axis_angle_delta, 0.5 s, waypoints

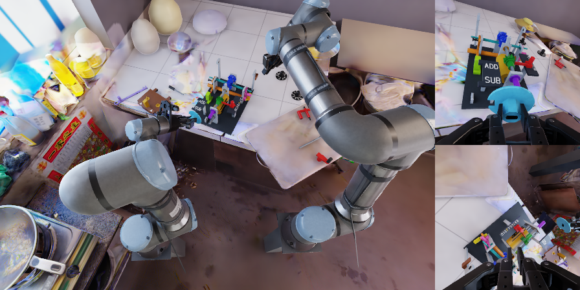R 612 -205 327, -5 41 -91, -42 82 39, 12. L 498 128 160, 51 -63 -58, -59 -75 29, 29. Camera -122 18 1068, 47 0 -89, -4 -100 -2

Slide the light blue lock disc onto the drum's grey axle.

right position: 0.0 0.0 0.0; gripper: 1.3
left position: 0.9 -3.2 -6.8; rotation: -0.78 0.19 0.59 16.9; gripper: 0.0
